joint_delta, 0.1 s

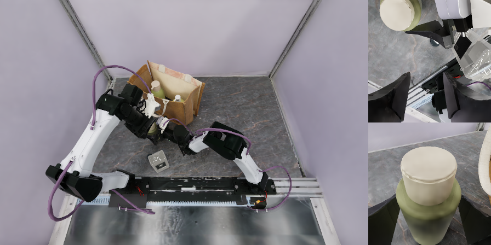R joints 59 132 65 69 -7 -2, 281 214 89, 40 92 4, 92 -40 0, 82. L joints -20 75 81 -82 7 21, 202 225 219, 18 -21 -96, -66 -75 3, 50. Camera -114 19 864, 49 2 -87, 0 -100 -2

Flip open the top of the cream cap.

R501499498503500506460 L568478466579619675501
